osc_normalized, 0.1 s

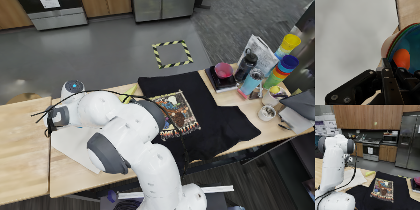R 503 463 156, 9 44 -89, 17 88 45, 4. Camera 3 42 1092, 48 -6 -88, -12 -99 0

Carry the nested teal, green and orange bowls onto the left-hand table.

[-0.027, 0.159, -0.032, 0.005, 0.003, 0.060, 1.00]
